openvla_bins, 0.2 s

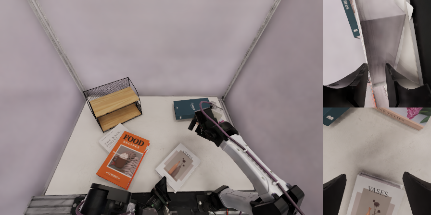R 211 122 728, 20 -4 98, 88 44 -16, 88. L 15 390 719, 67 -35 66, -22 75 62, 29. Camera 836, 3 -64 -77

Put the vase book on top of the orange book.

128 128 128 128 128 128 255 129 127 128 128 128 128 82
